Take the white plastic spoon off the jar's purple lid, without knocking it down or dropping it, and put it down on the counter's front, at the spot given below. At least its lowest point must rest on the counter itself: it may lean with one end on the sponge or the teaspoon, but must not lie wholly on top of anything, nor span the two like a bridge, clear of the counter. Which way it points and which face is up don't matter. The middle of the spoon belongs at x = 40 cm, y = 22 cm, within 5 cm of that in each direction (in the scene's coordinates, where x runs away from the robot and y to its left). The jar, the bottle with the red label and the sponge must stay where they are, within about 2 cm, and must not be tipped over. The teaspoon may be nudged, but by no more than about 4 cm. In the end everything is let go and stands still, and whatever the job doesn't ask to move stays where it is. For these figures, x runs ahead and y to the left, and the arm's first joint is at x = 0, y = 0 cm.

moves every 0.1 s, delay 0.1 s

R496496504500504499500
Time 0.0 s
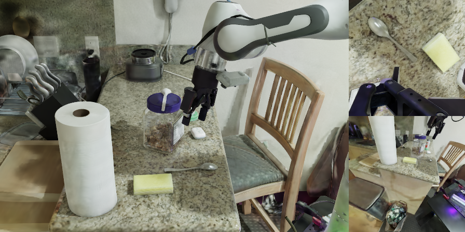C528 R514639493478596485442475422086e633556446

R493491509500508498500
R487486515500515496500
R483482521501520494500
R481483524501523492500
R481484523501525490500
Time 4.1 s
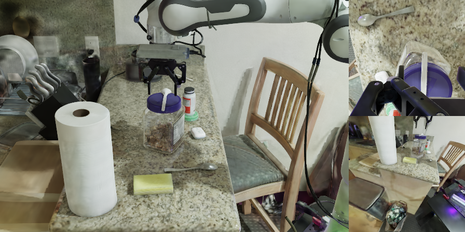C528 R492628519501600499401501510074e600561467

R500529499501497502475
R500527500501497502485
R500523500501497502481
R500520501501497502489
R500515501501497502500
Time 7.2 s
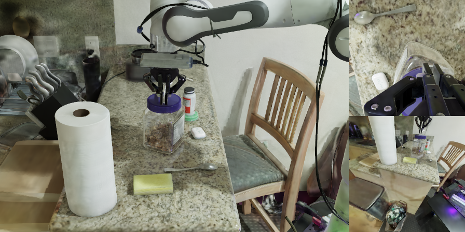C528 R493633519499600501400499507008e602560465

R496491499
R495494499
R495498500
R496502500
R497503500
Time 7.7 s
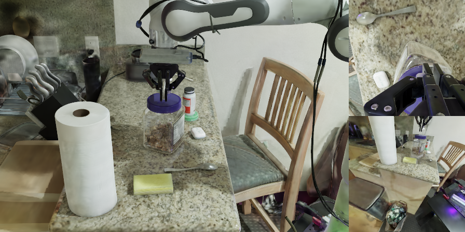C528 R493630518500600501400500507008e602560465

R499503500
hold
hold
R500498499
R500498499
hold
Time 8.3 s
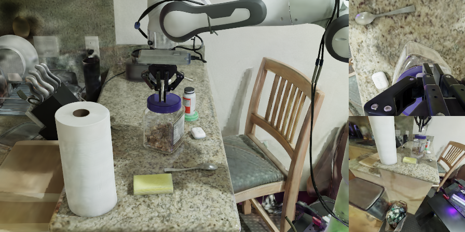C528 R492631519500600500400500507008e601560466

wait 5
R509498491499497500492
R517496483499494499492
R527494474499489499492
R535494467500484500492
R535495469501485500492
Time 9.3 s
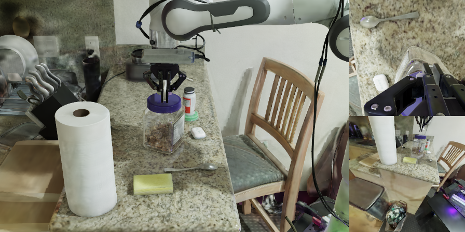C528 R495630514501600498400501500008e604559464

R539497467501482500492
R541500466500480500492
R533503474500484500492
R534505474501482500492
R534506473501480500492
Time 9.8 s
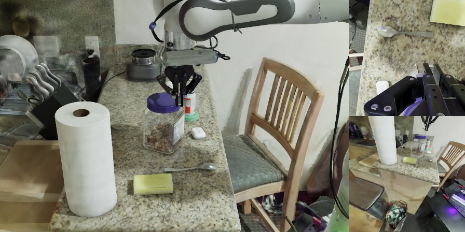C528 R505627503501600497402501478008e615556455

R536509469500477500492
R538510468500475500492
R539512468500475500492
R539514469500474500492
R539518470500474500492
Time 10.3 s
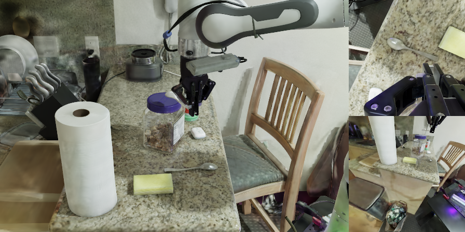C528 R514629492503600496411501454008e624555449

R539522470500474501492
R537528472500475501492
R534532474501476502492
R525527482501482503492
R521532486502484503492
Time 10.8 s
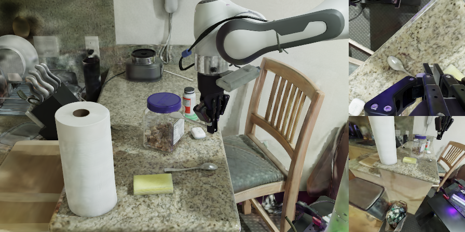C528 R527636480507600495431501427008e635556442

R518537488501485503492
R517541488501485503492
R515546490501489503492
R513549492502492503492
R512549494502495503492
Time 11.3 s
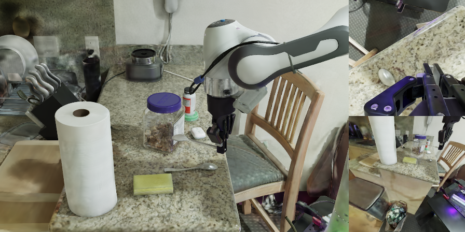C528 R534649473507600495447500415008e641557440

R509550497502497503492
R507550498502498503492
R504542500502499502492
R502539500502499502492
R499535501502499502492
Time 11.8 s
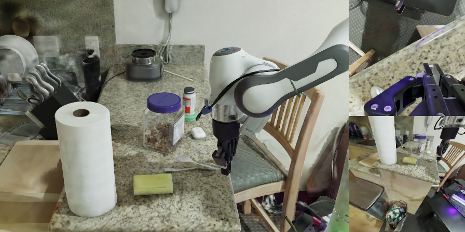C528 R537665471507600495449499414008e641557441

R498533501502499502492
R497525501502499502492
R497522501
R497520501
R497519501
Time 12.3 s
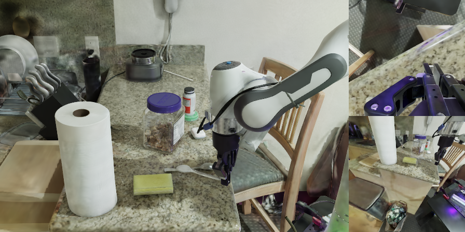C528 R538674471506600495449499414008e637556442

R498518501
R498516501
R498515501
R498516501
R498515501
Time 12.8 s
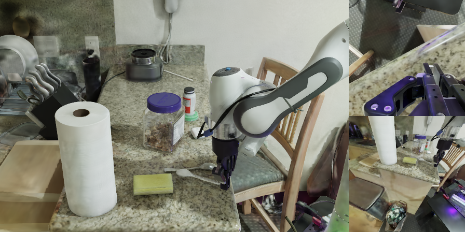C528 R538678471506600495449499414008e635556443

R498513501
R498510501
R498508501
R498507501
R498507501
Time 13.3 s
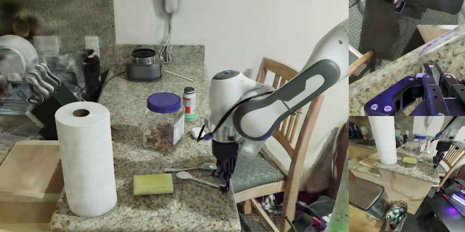C528 R537680471506600495449499414008e634556444

R499506501
R500504502
R500502503
R500500503
R500500503
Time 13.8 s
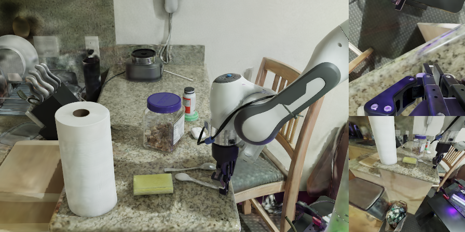C528 R537681470505600497450500414008e633556444

R501500502
hold
hold
R501500501500499499531
R501500501500499499531
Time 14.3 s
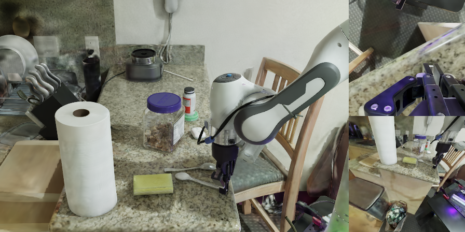C528 R537681471505600497450500414009e633556443

R501499500500500499529
R501499500500500499520
R500491500500500499511
R500484499
R500466499500500499540
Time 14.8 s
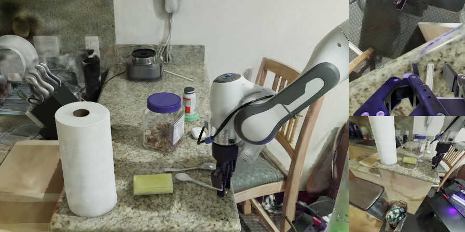C528 R537681471505600497450500414040e634556443

R501450500500500500540
R501435500501500500540
R502427501501500501535
R504434501501500501526
R505445502501500500517
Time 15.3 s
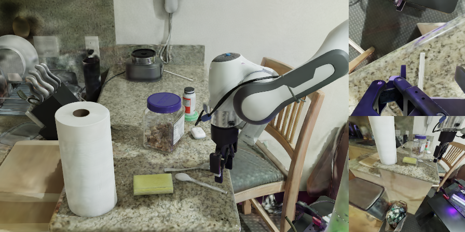C528 R536668470506600497450500413069e639557440

R505465502500500500508
R505480503
R505490504
R504493503
R504493503
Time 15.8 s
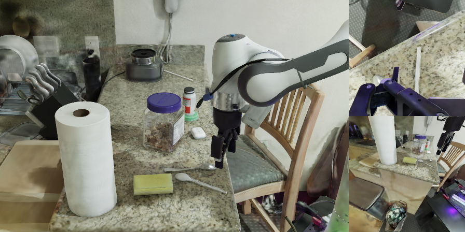C528 R536655470504600497450499413087e645559438

R504493503
R503494503
R502495502
R501497501
hold
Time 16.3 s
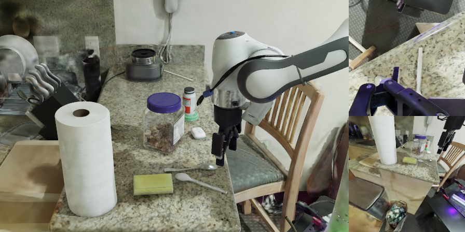C528 R537654471505600496450499414087e645558438

hold
hold
hold
hold
hold
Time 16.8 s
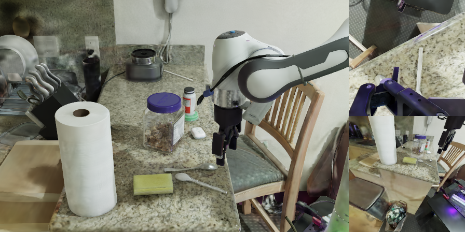C528 R537654471505600497451500413087e646559438

hold
hold
hold
hold
hold
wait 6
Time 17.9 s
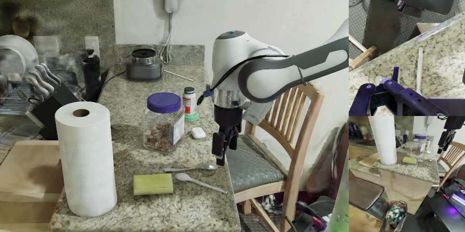C528 R537654471505600497450500413087e646559438

done
